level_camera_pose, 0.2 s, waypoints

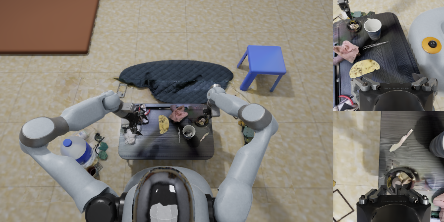R 258 1279 576, 0 100 0, -100 0 -3, 20. L -136 1138 455, 49 86 -13, -25 0 -97, 96. Camera 1585, -1 90 44, 100 1 0
R564820394500600500400500497020 L466785364549586487475500403096

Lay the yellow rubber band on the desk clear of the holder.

R565823395500600500400500498020 L466785364549586488475500403097
